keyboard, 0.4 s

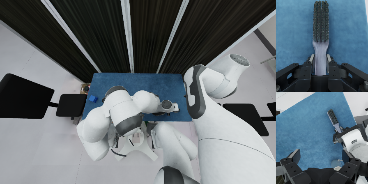R 378 553 213, -1 100 -1, -48 -1 -88, 85. L 334 861 114, 38 92 0, 1 0 -100, 23. Camera 884, 0 94 35, 100 0 0

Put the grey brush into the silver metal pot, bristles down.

L> d1 r20 x23
